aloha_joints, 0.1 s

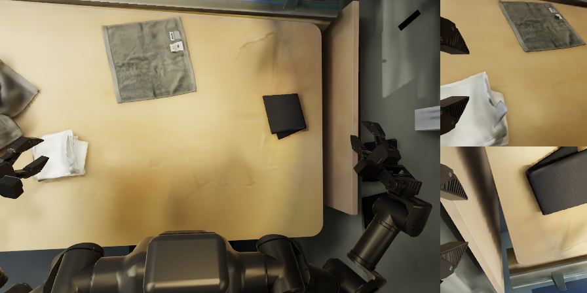R joints 41 -47 -62 -94 12 -23 66, 359 -641 170, 67 3 -74, 73 -20 65, 61. L joints 41 43 57 -116 -3 -21 -80, 300 437 143, 48 -37 -79, -85 3 -53, 62. Camera 299 2 1062, 1 -14 -99, -1 -99 14
[0.720, 0.750, 0.992, -2.030, -0.052, -0.371, -1.392, 0.57, 0.721, -0.828, -1.075, -1.645, 0.211, -0.395, 1.144, 0.57]

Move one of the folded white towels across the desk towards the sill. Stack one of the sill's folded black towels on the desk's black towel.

[0.823, 0.552, 1.102, -2.298, -0.237, -0.295, -1.407, 0.57, 0.761, -0.732, -1.119, -1.715, 0.405, -0.325, 1.066, 0.56]
